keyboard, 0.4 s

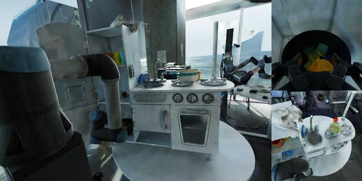R -151 479 924, 42 59 69, 85 0 -52, 66. Camera 646, -2 24 97, 100 10 0

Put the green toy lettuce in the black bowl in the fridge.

> a2 r2 s3 i1
